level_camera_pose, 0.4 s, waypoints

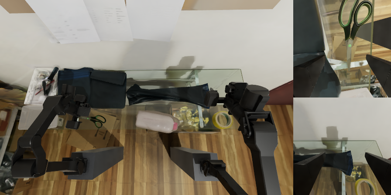R 313 576 213, 0 64 77, 100 1 0, 85. L -395 805 152, 1 100 -3, -14 -3 -99, 86. Camera 861, -2 95 30, 100 2 0
R578644303500564577600501500085 L401701288501600497486497401086

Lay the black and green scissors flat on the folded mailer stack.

L411701283500600497475497403086
